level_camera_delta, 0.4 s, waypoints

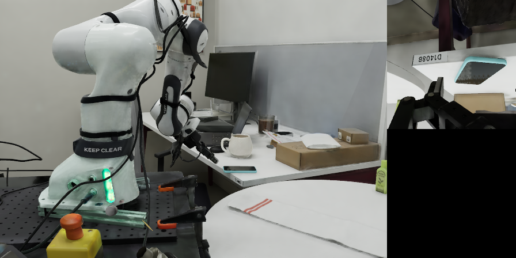R 93 432 1469, 73 68 8, -13 2 99, 88. Camera 486, 0 20 98, 100 0 0

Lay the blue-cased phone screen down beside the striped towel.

R504520528503502492500
